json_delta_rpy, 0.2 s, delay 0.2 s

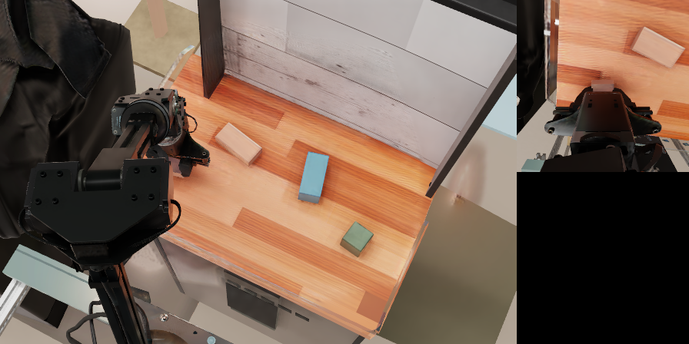R 256 119 36, 1 0 -100, 16 -99 0, 29. Camera -17 -130 887, 33 16 -93, 42 -91 0

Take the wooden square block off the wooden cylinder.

{"arm": {"position": {"x": 0.2, "y": 0.1, "z": 0.1}, "rotation": {"roll": 0.0, "pitch": 0.1, "yaw": 0.0}, "grip": 0.31}}
